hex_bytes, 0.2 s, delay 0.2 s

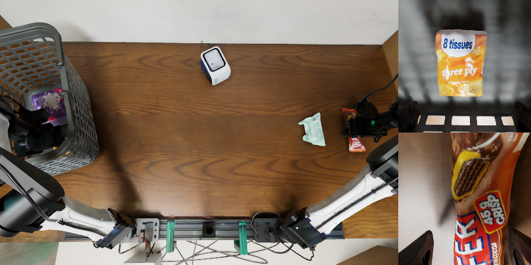R 590 768 273, -5 100 9, 100 5 1, 58. L -458 673 189, 0 100 0, 95 0 31, 75. Camera 789, 1 94 33, 100 -1 0

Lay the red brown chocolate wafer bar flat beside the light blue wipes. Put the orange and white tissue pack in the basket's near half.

7C774B62F7E98E680364D80C8725A186191786F3AD
